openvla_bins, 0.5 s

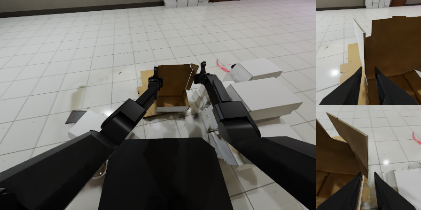R 296 -216 692, -9 -37 92, 99 -11 5, 32. L -8 -205 694, 9 -55 83, 100 9 -5, 31. Base. Camera 818, 0 -49 -87

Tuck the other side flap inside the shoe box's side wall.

126 126 130 128 128 127 82 127 127 129 128 128 128 80 128 128 128
